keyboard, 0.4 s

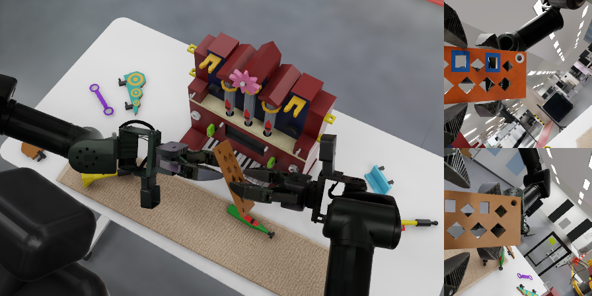R 21 947 460, -93 18 31, 35 68 64, 87. L 20 937 472, 93 -19 -31, 35 68 64, 76. Camera 1204, 0 87 49, 100 0 0

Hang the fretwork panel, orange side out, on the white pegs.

R> d18 r3 s7 L> x11
